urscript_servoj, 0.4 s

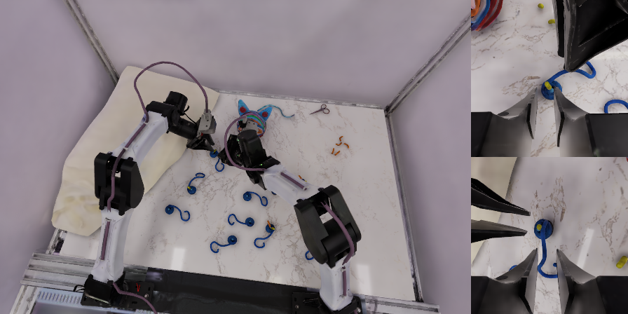R joints 31 124 81 7 -7 37, 456 30 53, 61 54 -58, 19 -81 -56, 22. L joints -12 145 128 -61 56 76, 485 77 60, -6 -84 -54, -100 7 1, 19. Camera 54 -30 864, 44 2 -90, 6 -100 1
servoj([0.5378, 2.1609, 1.4059, 0.1231, -0.1252, 0.6394]) # right
rq_move(191) # right
servoj([-0.2141, 2.5387, 2.2391, -1.0576, 0.9800, 1.3188]) # left
rq_move(198) # left

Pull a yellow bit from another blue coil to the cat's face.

servoj([0.5375, 2.1549, 1.4074, 0.1280, -0.1246, 0.6452]) # right
servoj([-0.2166, 2.5117, 2.1978, -1.0290, 0.9857, 1.3099]) # left
rq_move(197) # left
